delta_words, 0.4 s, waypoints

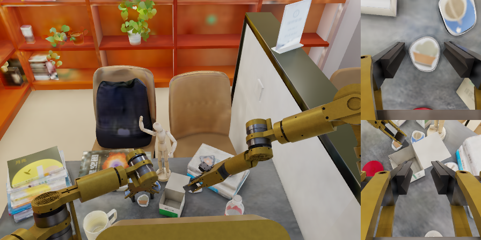R 49 857 630, -47 82 33, 66 7 75, 31. L -146 1005 670, -4 97 26, 98 -1 19, 64. Camera 1014, 1 65 76, 100 -1 0

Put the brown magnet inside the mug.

R right 0 open 1 L up 1 tipaway 0 close 18
